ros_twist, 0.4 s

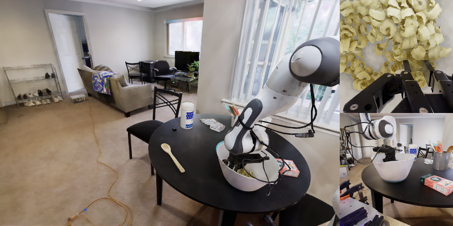R 456 -5 43, -1 0 -100, 17 98 0, 24. Camera -98 523 706, 87 -26 -41, -29 -96 1

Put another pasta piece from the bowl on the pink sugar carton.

twist: {linear: {x: -0.001, y: 0.002, z: 0.000}, angular: {x: 0.01, y: 0.00, z: 0.01}}
gripper: {position: 0.017}
